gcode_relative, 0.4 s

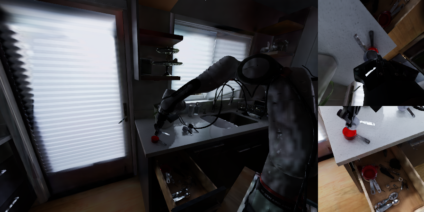R 627 177 106, 18 21 -96, -39 91 12, 4. Camera 36 606 525, 77 -58 -27, -60 -80 1

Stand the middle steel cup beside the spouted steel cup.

G91 G1 X-2.4 Y-1.1 Z0.7 A-0.1 B0.1 C0.0 S0.0
